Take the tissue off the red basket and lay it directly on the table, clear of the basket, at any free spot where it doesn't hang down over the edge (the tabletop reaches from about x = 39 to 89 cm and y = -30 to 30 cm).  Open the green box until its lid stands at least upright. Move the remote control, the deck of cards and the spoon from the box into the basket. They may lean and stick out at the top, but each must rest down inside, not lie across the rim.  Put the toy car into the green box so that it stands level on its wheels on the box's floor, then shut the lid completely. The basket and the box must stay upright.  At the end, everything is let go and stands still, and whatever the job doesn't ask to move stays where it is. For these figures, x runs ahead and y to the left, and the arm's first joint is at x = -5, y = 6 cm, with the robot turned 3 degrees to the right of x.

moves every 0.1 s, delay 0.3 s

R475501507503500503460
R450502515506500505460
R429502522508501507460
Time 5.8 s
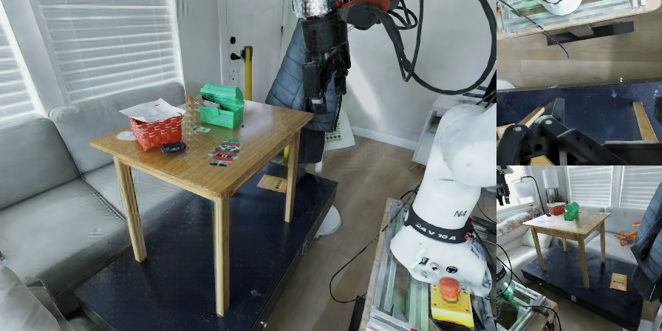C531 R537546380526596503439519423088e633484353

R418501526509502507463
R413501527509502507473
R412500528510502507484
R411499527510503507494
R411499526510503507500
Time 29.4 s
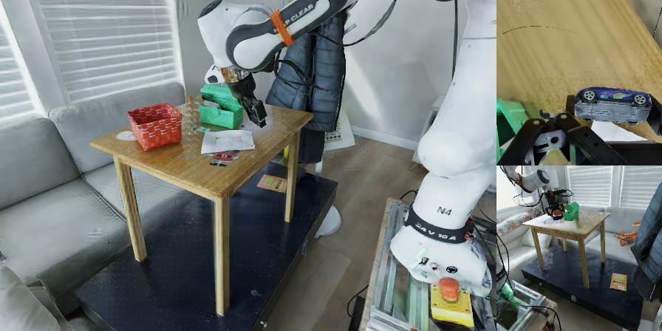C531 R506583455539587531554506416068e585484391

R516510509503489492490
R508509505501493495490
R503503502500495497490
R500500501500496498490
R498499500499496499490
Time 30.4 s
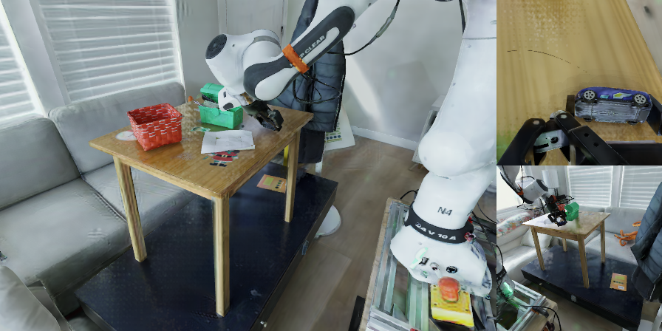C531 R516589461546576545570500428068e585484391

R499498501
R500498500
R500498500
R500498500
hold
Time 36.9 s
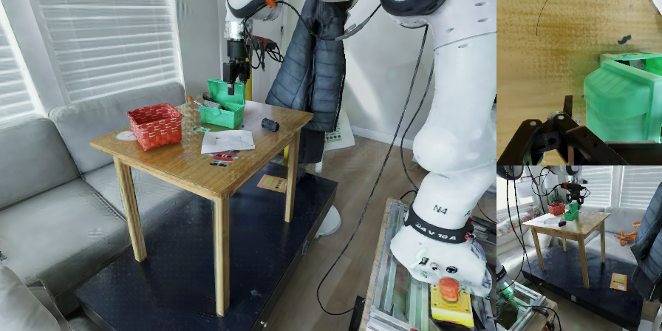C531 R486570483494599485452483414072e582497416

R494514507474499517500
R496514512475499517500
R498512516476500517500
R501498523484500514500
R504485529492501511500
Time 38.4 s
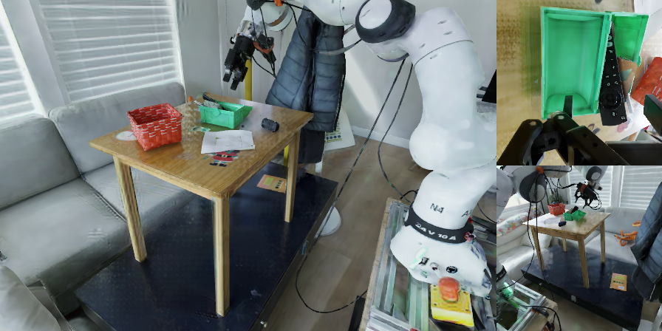C531 R477565492463580453472442424072e582514435

R478496506504498508500
R481496506504498508500
R483496507503499507500
R485496507503499507500
R485496507503499506500
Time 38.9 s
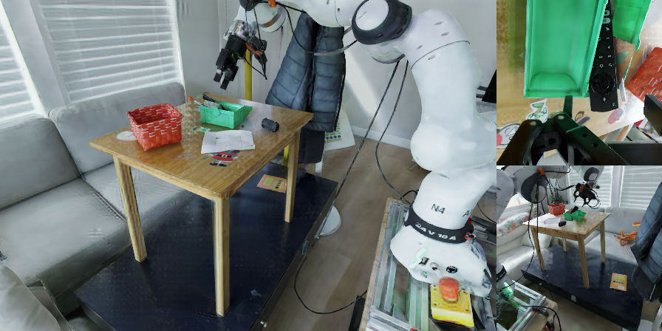C531 R470565491460580455479444420072e579515434

R485496507503499506500
R487496507503499506500
R490497508503500505500
R493498508502500504500
R495498508502500504500
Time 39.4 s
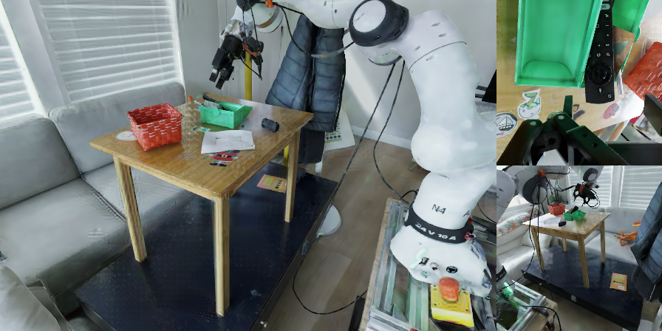C531 R465564490458579456483445418072e577517434

R495498508502500504500
R495498508502500504500
R496498507501501503500
R498498504
R499499502
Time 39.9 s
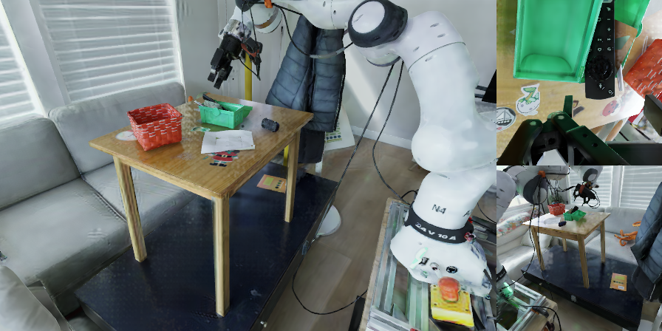C531 R464564492456579457484446417072e577517434

hold
hold
hold
hold
hold
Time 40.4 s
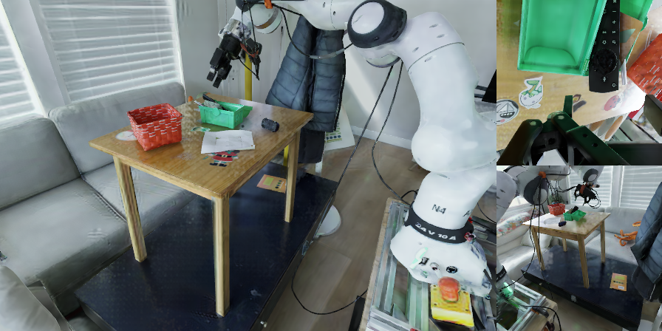C531 R464563493454578458484446417072e577518434

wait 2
R494509493500499500479
R489518488500499500479
R485524484500499500483
R484527483500499499493
R488522486
R491517489
R496510494
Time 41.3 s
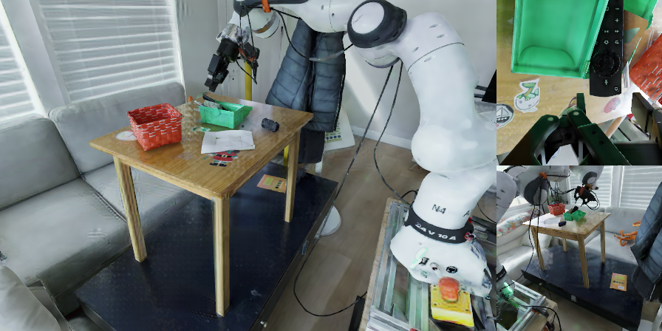C531 R460569490454578457485446417050e576518434

R499505497
R501502498
R501501499
R501501499
R501501499
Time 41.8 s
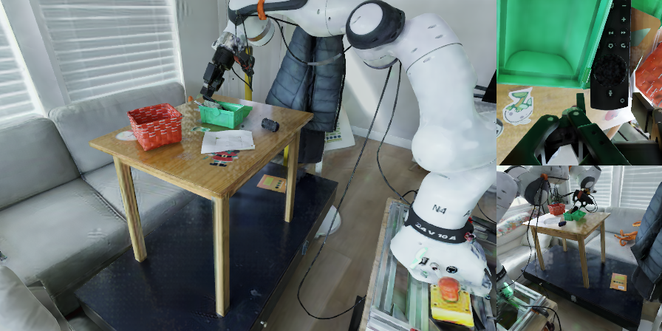C531 R457573487455578456486445418050e575518434

R501501498
R501501499
R502501499
R502500499
R503499500
R502499500
hold
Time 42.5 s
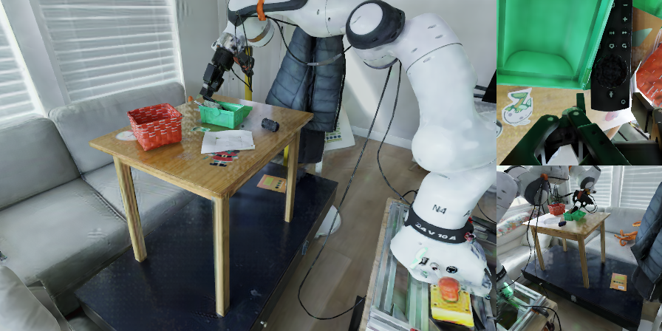C531 R457573487455578456486445417050e575518434

hold
hold
hold
hold
hold
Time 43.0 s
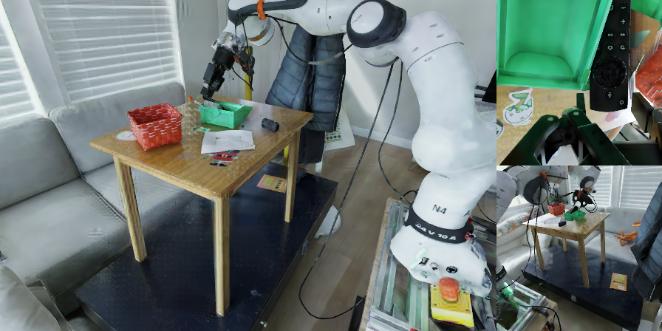C531 R458573487455578457485446417050e575517433

R500500500500500501460
R500500500500500501460
R500500500500500500460
R501499500500500500464
R501499500500500500467
R501499500500500500467
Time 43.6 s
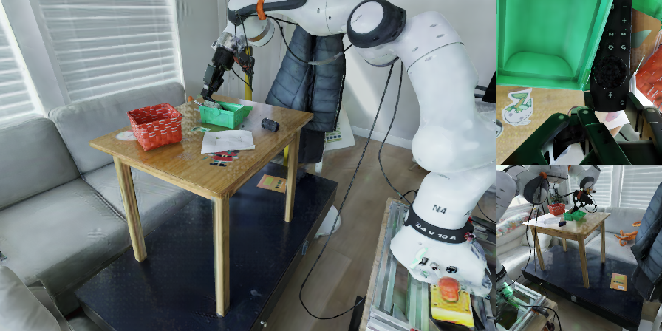C531 R457573487455578457486446417033e575517433

R501488501500500500467
R500477501501501500490
R498457502502503499490
R497441503503505499490
R494431501504508498490
R492428499505510497490
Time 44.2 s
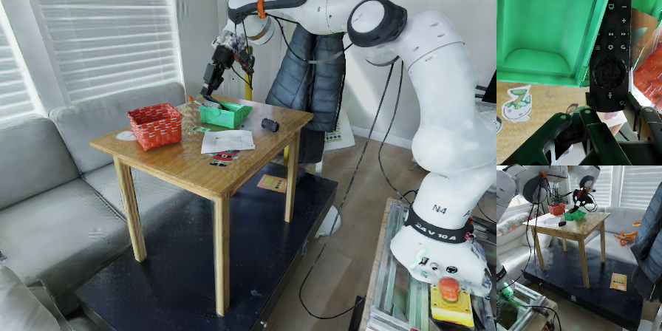C531 R457569487454579459486448416033e575515432

R485445491507513495490
R480462485509516494490
R473481478512520493490
R469494473515523493490
R467501466517527492490
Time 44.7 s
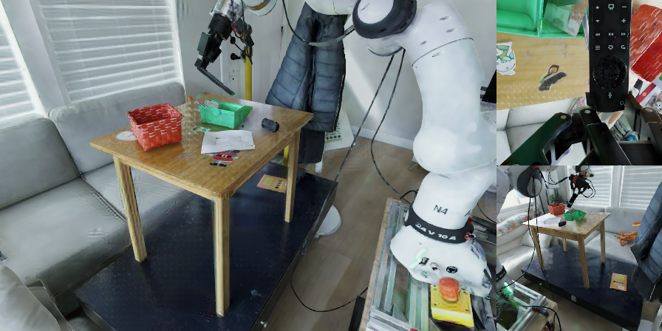C531 R454546486450581469478453414033e575509426

R467501462519529492490
R469500461520530492490
R469498462519529494490
R470497465518527495490
R469497468517526496490
